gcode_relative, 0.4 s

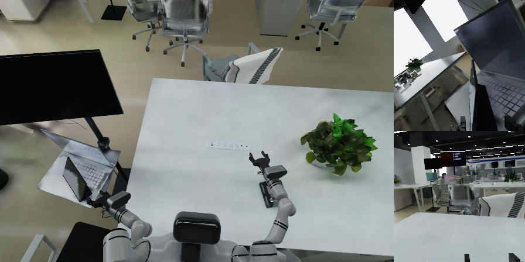R 519 -316 232, 93 27 -26, 27 -96 -3, 64. L 245 471 214, 46 85 -28, 66 -53 -53, 64. Camera -88 -4 1321, 56 1 -83, 6 -100 3

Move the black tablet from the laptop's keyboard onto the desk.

T2 G91 G1 X11.6 Y26.5 Z-4.1 A0.0 B0.1 C-1.8 S53.9
